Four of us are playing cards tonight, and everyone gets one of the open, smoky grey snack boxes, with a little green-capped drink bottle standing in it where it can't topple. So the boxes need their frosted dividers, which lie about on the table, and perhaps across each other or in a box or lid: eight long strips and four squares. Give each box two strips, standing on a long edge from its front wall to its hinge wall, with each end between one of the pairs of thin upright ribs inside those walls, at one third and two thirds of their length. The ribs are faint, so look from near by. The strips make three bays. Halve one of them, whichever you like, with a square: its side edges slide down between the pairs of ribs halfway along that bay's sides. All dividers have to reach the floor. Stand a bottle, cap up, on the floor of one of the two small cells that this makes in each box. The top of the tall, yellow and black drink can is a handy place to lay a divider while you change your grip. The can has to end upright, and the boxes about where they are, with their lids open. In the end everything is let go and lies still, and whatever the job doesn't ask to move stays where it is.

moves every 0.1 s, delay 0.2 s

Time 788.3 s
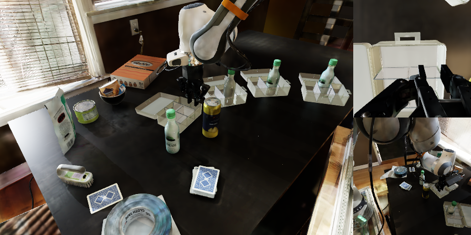C536 R509619431501600503580501440028e579477377

R515492492497498502500
R514492492497498502500
R511492491497499502500
R508491490497499502500
R505491490497499501500
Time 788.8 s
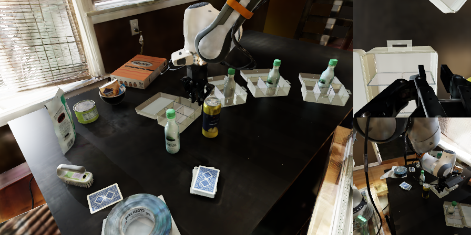C536 R513619431501600503580501440028e581476377

R504491490497498501500
R504491490497498501500
R505492491497499501500
R505492492497499501500
R505494495
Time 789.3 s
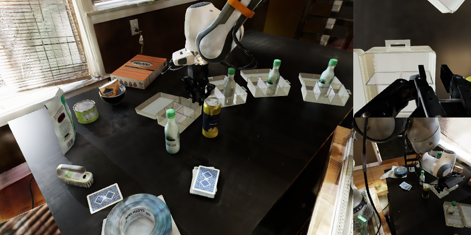C536 R513618430501600502580501440028e582475377

R504496497
R502499498
hold
hold
hold
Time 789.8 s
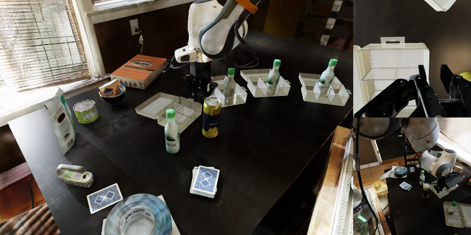C536 R514616429500600500581500441028e584473376

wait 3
R499501501
R499501501
R498501502
R498501502
R498508502
R498513502
R498518502
R497519503501499500500
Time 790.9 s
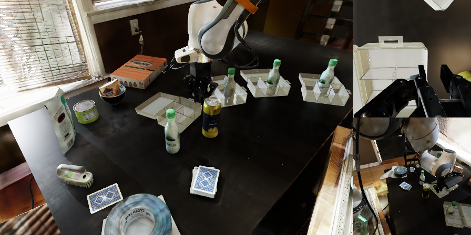C536 R515617428500600500581500441028e584473376

R497519505
R497517507
R497516508503498501500
R497514509503498501500
R497513509504498501500
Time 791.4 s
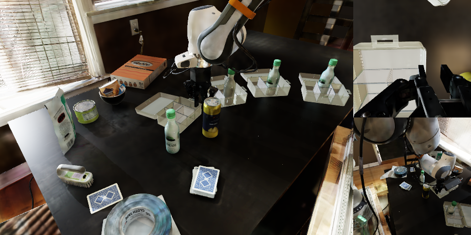C536 R515621427501600497580497441028e583476378

R497513509504498501500
R497511509504498501500
R496509509504498501500
R496507509504498501500
R496506509504498501500
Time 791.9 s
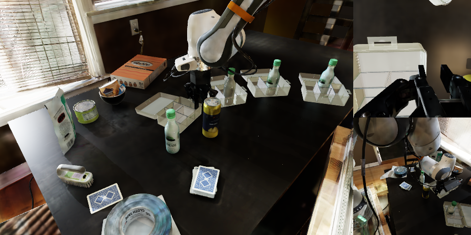C536 R515624427501600496580497441028e582477379

R497506509504498501500
R498506508504498501500
R498506507504499501500
R498504504
R498502502
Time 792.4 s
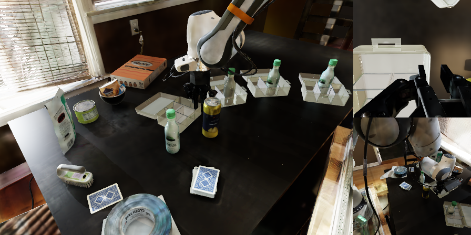C536 R515625428501600498582498442028e582478379

hold
hold
hold
hold
hold
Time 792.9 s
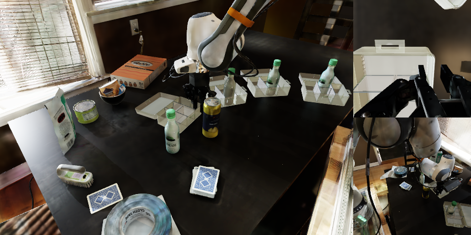C536 R514626429500600500582500442028e581479380

hold
hold
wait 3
R501499499500500500472
R501499499500500500472
R501499499500500500475
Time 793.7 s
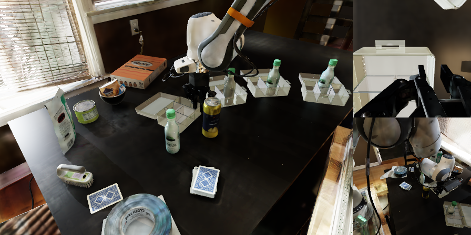C536 R514626429500600500581500442026e581479380

R501499499500500500485
R501499499500500500495
hold
hold
hold
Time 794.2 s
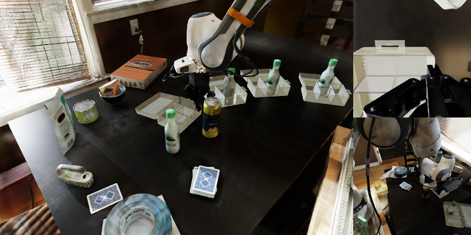C536 R514626429500600500581500442003e581479380

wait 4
R499499501
R497499502499501500497
R495499504
R493499506499502500497
R491499507499503500497
R490499508499503500497
R488500509499503500497
R487501508499503500497
R489503506498503499497
R490504504498502499497
R492505503
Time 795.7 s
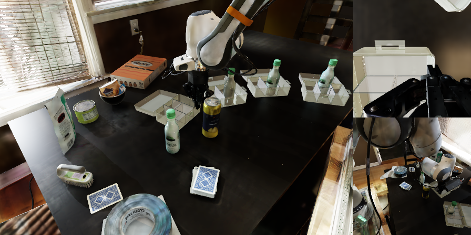C536 R512624431499600502580502440003e581479380

R493505503
R494505503
R494505503
R494505502
R494503501
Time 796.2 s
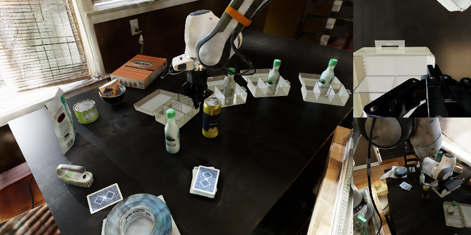C536 R512624432500600502579501439003e580479380

R496502500
hold
hold
R502499499
R502500499
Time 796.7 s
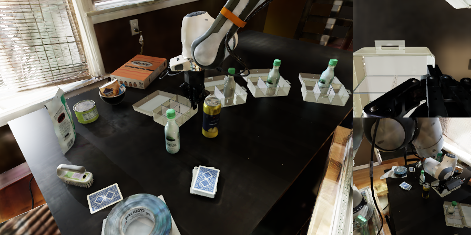C536 R510626432500600500578500438003e579481381

R502500499
R502500499
R502500499
R502500499
R502500499
R502500499
R502500499
R502500499
R502500499500500500525
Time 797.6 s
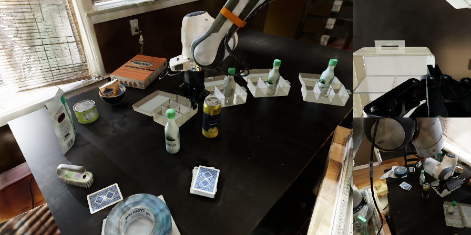C536 R510626432500600500579500438003e579482381

R502499499500500500525
R502500499500500500523
R501499499500500500514
hold
hold
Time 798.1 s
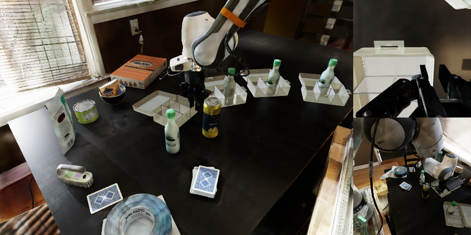C536 R510626432500600500579500439025e579481381

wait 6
R500496500
R500493499
R500484499
R500477499
R498467492
R497461486
